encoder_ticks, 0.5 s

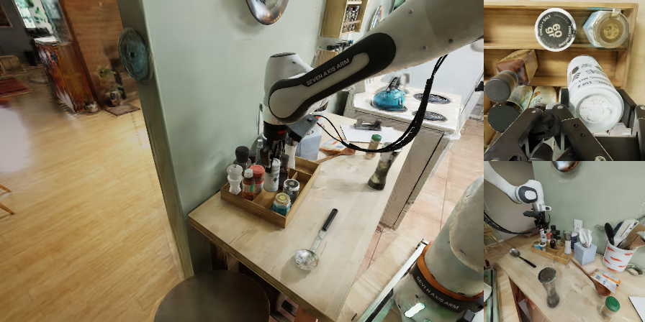R joints 7 -5 5 -132 2 128 -11, 489 106 170, -2 0 -100, -35 94 1, 51. Camera 37 566 629, 66 -49 -57, -59 -81 0
2125,1993,2107,547,2069,3506,1925,51

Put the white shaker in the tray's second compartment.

2126,2018,2108,524,2065,3565,1931,11
